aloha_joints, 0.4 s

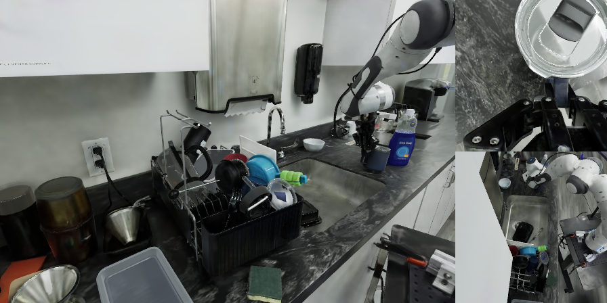R joints -46 43 -16 -94 -4 139 -104, 321 -623 235, -16 -16 -97, -74 67 1, 15. Camera 244 552 622, 55 -76 -35, -81 -58 -1
[-0.806, 0.749, -0.274, -1.637, -0.065, 2.419, -1.813, 0.17]

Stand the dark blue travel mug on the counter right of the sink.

[-0.823, 0.806, -0.262, -1.572, -0.049, 2.422, -1.836, 0.00]
